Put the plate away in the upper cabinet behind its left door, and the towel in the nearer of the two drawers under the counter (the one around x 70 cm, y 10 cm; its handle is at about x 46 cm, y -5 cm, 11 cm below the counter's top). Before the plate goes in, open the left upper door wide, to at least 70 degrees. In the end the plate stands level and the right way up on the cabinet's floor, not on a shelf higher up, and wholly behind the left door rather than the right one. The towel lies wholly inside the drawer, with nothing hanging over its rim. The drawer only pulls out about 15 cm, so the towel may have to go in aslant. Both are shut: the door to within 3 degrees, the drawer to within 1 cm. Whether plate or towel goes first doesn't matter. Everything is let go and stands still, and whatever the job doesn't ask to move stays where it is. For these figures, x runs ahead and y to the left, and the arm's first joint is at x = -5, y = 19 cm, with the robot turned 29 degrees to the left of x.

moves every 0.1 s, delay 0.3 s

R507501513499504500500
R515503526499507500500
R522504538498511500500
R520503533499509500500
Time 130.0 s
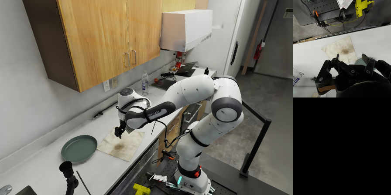C531 R467685444491598515430505429088e580584394

R522503534499509500500
R523503536500509500500
R526503541500510499500
R522502533500507499500
R522502534500507500500
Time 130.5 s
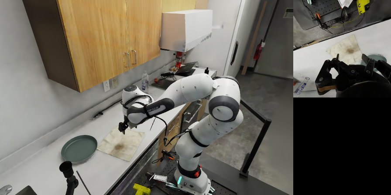C531 R473687455493599513421502439088e579584394

R523503535499508500500
R526504541499509499500
R521504533499507499500
R521505534499507499500
R520504536499508499500
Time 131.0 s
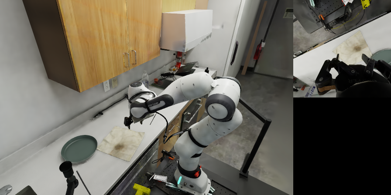C531 R482687468494599512414501450088e578584394

R522504542499509499500
R516502536500507500500
R517502537500508500500
R518503539500508500500
R521503544499510500500
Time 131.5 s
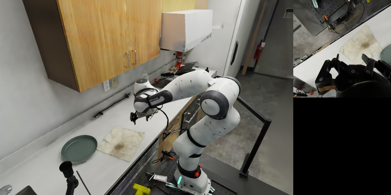C531 R491689480496599510408501461088e575583396

R516503536499507500500
R518504537499508500500
R519505538499508500500
R523506542500510501500
R518504534500507500500
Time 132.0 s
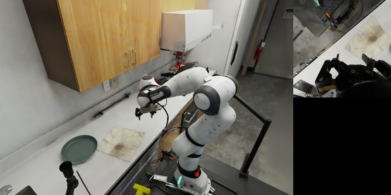C531 R498691492496600509404499472088e571581400

R520505534500508501500
R522506535500508502500
R526508539500510503500
R530510541499511504500
R531511542499511505500
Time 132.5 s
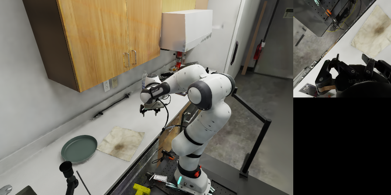C531 R506693503496600508401497484088e568580405

R529512540499511505500
R529513538499511507500
R529514536500511508500
R529514535500511508500
R532516533500511509500
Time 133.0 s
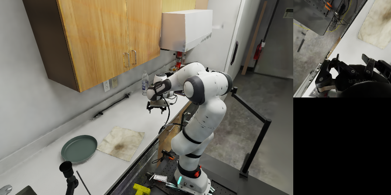C531 R519697516492599508400492500088e566580412

R533516532501512509500
R534517531501512510500
R535518529502511510500
R536520528502511511500
R537521528502511512500
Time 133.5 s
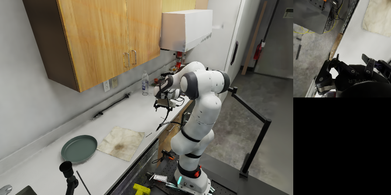C531 R531703527482598511403480516088e565580420

R538521527503511512500
R539522527503511512500
R539522527504511511500
R529516521503508507500
R528518521503507507500
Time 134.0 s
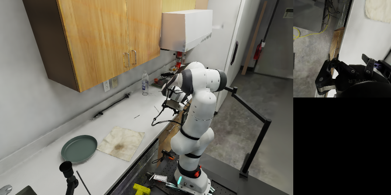C531 R545710534468593517412464530088e564581428

R528520521503508509500
R530522522503508511500
R533529521504508513500
R532533521505507514500
R528534520505506513500
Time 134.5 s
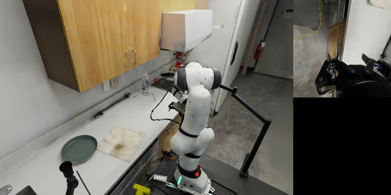C531 R556717540460588525421452540088e562584439

R524538518505504513480
R520542517506503513480
R517542515507502513482
R513546513508501512477
R510548511508501512485
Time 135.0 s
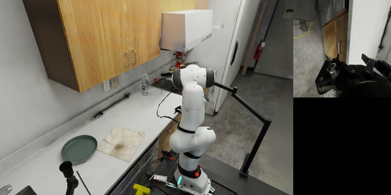C531 R566729544447578535435437543076e561591454

R507548510508500512486
R505538509507500509500
R505533509507500508484
R503527509506500507484
R502522509506500507486
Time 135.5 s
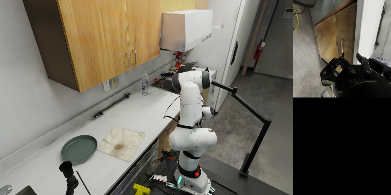C531 R570746544437566542446425538052e564603470

R502519508506500506500
R502516507505500505500
R502513506505500504500
R502511506504500504500
R502509506504500504500
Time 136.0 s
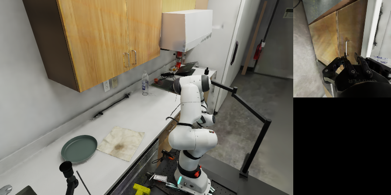C531 R571755545433559544452419534036e568613478

R502509506504501504500
R502509506504501504500
R501506505504501503500
R501503505503501502500
R501501505503501501500
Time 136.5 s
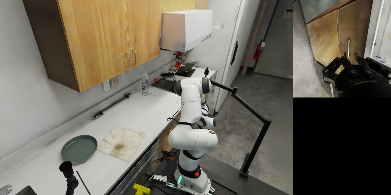C531 R571759546430555546455417532036e571617481

R500498505
R500498504
R500498503
R501498502
R501499501
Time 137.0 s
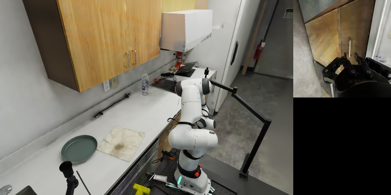C531 R572761546430554547455416531036e572619482

hold
hold
hold
hold
hold
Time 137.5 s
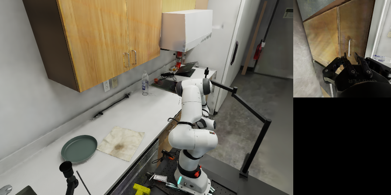C531 R572760547430553548456415530036e572620482

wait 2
R491506506
R481512513
R475517516
R475520516
R480520514498499498500
R488516510498499497500
R492513509498500497500
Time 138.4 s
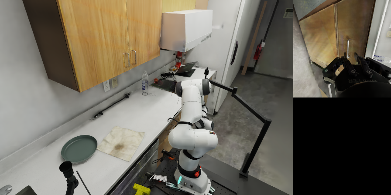C531 R566762551429550549459414529036e572621484

R494511508498500497500
R494510507498500497500
R494510506498500497500
R494510506498500497500
R494510506498501497500
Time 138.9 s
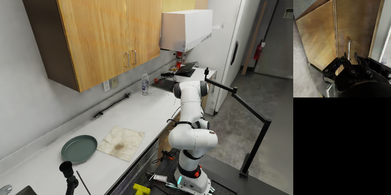C531 R561766554428550548458414528036e570625486

R494510506498501497500
R495509504497500498500
R497507503497500498500
R499506502497500497500
R500505501497501497500
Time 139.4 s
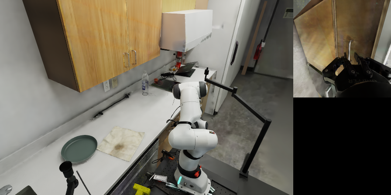C531 R558767556429550549458414528036e569627487

R500504500497501498500
R500504500497501498500
R500503500
hold
hold
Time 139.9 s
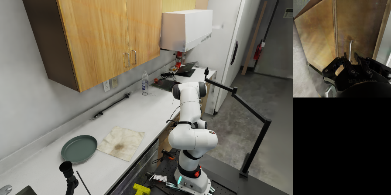C531 R558769556429552548457414529036e568627487

hold
hold
hold
hold
hold
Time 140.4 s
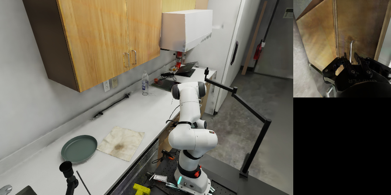C531 R558769556430553548456415531036e567627487

hold
R500499500501500500464
R500499500501499500464
R499499500501499500466
R499499499501499500477
R499499499501499500486
R499499499500499500492
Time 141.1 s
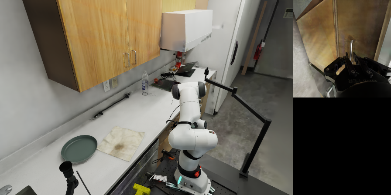C531 R558769557430553548456415531014e567627487

R499499499500499500492
R499499499500499500492
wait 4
R510499492
R521499486
R533499478
R544499471
R548499468
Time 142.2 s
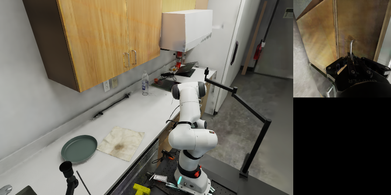C531 R559769556430553547456415530009e568627487

R551499466
R550499467
R545499470
R532499478
R526499482
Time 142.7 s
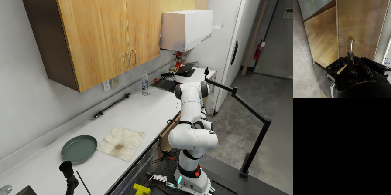C531 R573769547430554546455416530009e573627486

R521499485
R519499486
R519499487
R516499488
R516499489
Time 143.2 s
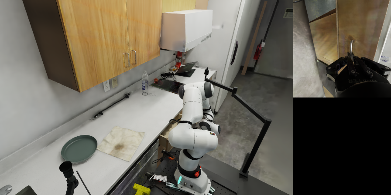C531 R582769541430554546455416530009e578627485

R515499489
R515499489
R515499489
R514499489
R514499490
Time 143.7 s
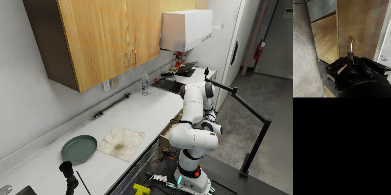C531 R585769538430554546455416530009e580627485

R511499491
R509499492
R508499494
R507499494
R506499494
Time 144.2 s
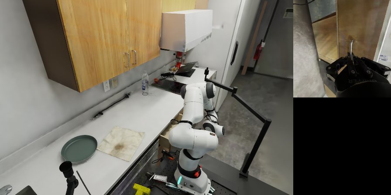C531 R588769537430554546455416530009e582627485

R506499495
R504499496
R502499497
hold
R497499500
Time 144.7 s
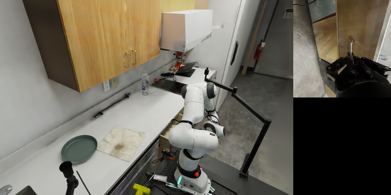C531 R589769536430554547455416530009e583628484

R496499501
R495499501
R496499501
R496499501
R496499501
R496499501
R496499501
R496499501500500500523
R496499501500500500523
R496499501500500500523
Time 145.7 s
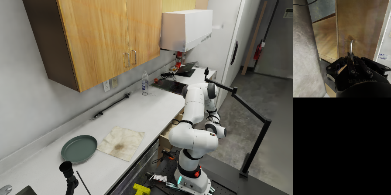C531 R590769535430553548456415530009e584628484

R501502501500501499513
R504502502500501498505
R506502502
R506502502
R506502502
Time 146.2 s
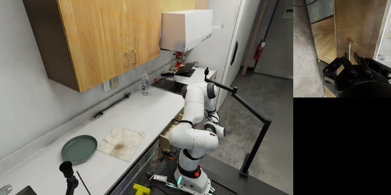C531 R588769535428552547457414529032e583628484

R506501502
R504500502
R503499502
R502499502
R510488495
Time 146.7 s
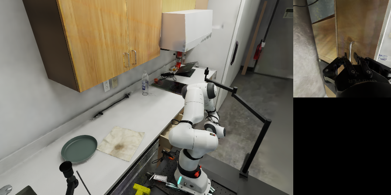C531 R589769535429553547456415530033e583628484

R519478488499500499500
R516457486496500495500
R508438485494500491500
R494424488491499488500
R481416490490498486500
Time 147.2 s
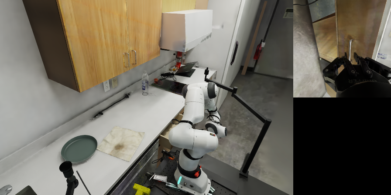C531 R594766534431555548455416531033e582622481

R468419489491495485500
R462427487493493486500
R455440484495490487500
R452452482497487487500
R450465481499485488500
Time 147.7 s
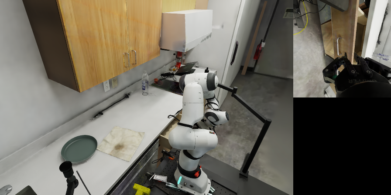C531 R592740533442571539440430538033e573601465

R450475482500483490500
R457483485500485492500
R458488486501484492505
R457492488502483492505
R457493489502483492500
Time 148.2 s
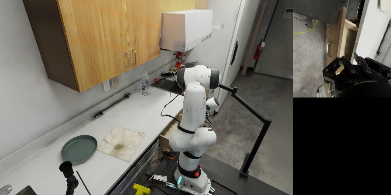C531 R575727530447580529424440527033e566587446

R454493489502482492500
R453493489502481492500
R455493490502482492500
R455493490502482492500
R454493490502482492500
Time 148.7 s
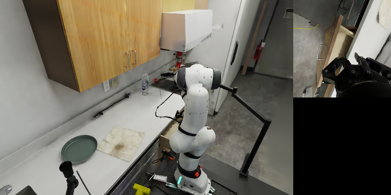C531 R559724527450584520415448509038e563584439

R457494490502482492500
R456494490502482492505
R455494490502482491505
R457495490502483492505
R455495490502482492500
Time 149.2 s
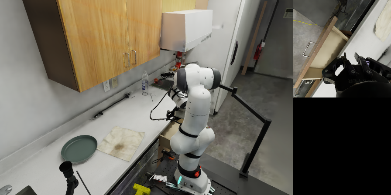C531 R542722526455589512411456488039e561583435

R455495490502481492500
R458496491501482492500
R456495492502482492500
R455495494502482491500
R456496495502483491500
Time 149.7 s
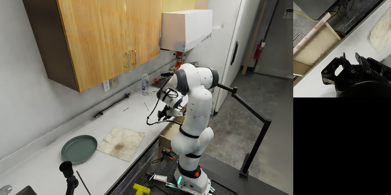C531 R525720523462592506412466467043e558582433

R455496495502483491505
R454498495501482491505
R457499496501483491505
R456501496500482491500
R455503495500482490500
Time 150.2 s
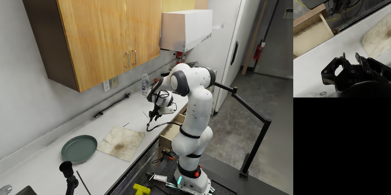C531 R508717520470596502419476447049e555582432

R457505495499482490500
R456506495499482489500
R455506496499482489500
R458507497499483489500
R456507496499482489505
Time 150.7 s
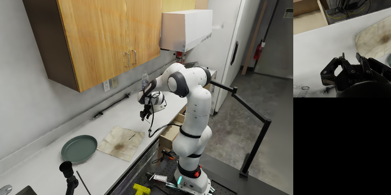C531 R491714518479598502430486430049e550583432

R457507496499482488505
R460507497499484488500
R471508499498488490500
R477509500498490491500
R482510501498491491500
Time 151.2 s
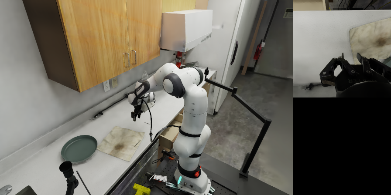C531 R475712516487599501446494416055e544585435

R483509501498491491500
R484509500498492491500
R486510500498493492500
R489510500499494492500
R491510500499495493500
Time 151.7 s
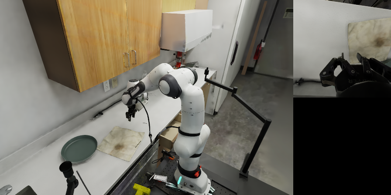C531 R466711516492600501456498410055e539587437

R492510499498495493500
R492510499498495493500
R494510500498496493500
R496510500498497493500
R499511500498498493500
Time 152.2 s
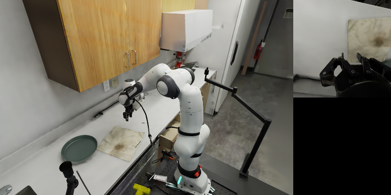C531 R462710516494600502461499408055e537588438

R501511501498498494500
R502511500498499494500
R502511500498499494500
R501509501499499495500
R499507501499499497500
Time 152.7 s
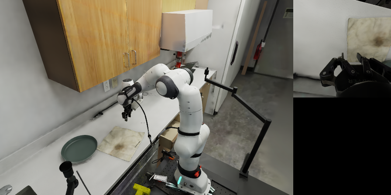C531 R461711516496600501463500407055e535589439

R500503502
R501500501
R502498501
R502498500
R502498499
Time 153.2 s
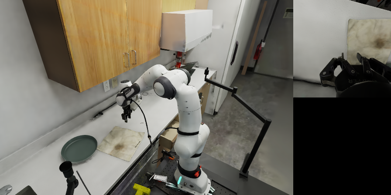C531 R460714516500600500463500407055e533590441

R501498498
R501498498
R501499498
R501499498
R502499499
R502499499
R502513496
R502528494
R501535493
R498542495
R496544497501499501500
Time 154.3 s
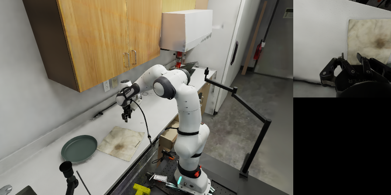C531 R461715515501600499463500407055e532591441

R495541498
R494534499
R494529500
R493524501
R493521501
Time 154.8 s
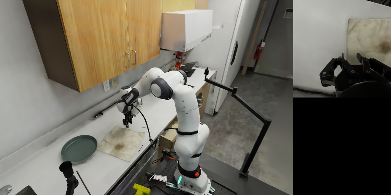C531 R463727513502600499464500407055e529593444

R494519501
R494518501
R494518501
R494518501
R494518501
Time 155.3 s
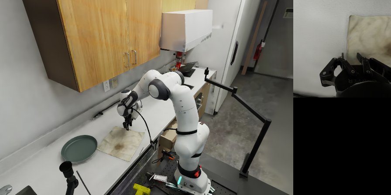C531 R462733513502600499464500407055e526596446

R494515501
R494511501
R494509501
R493507501
R493507501
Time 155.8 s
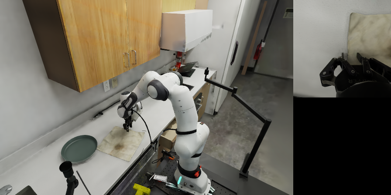C531 R463736513503600499465500406055e525597447

R494507501
R495507500
R497506500
R499503501
hold
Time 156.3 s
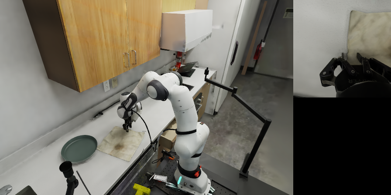C531 R461737513502600500465501406055e525598447

hold
hold
R499499500500499501460
R499499500500499500460
R499499500500499500460
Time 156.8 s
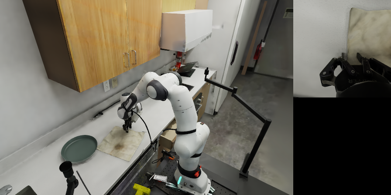C531 R461738513501600500464500407055e524598448

R502500500500499500460
R503502499499499499468
R503502497499499499478
R502503496499499499487
R502502496499500499492
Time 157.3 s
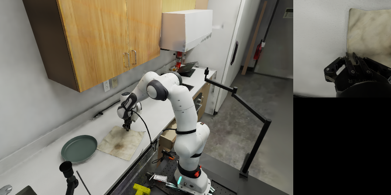C531 R460737514500600501464500407013e524598448

R501502496499500499492
R501502497500500499492
R501501497
R501501497
R501501497
R501501498
R509482492
R516464485
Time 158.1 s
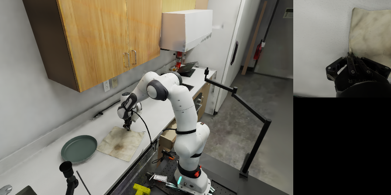C531 R461738513500600500465500406009e525598448

R523446479
R527430478
R530420481
R533417484503501502492
R535418489503501502492
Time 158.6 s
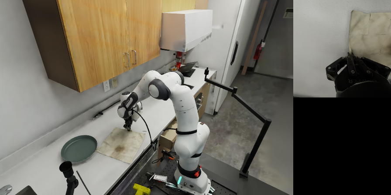C531 R464731508502600498466498406009e530593443

R536420494503501501492
R537421502503501501492
R538421508504500501492
R539422515504500501492
R539422518504500501492
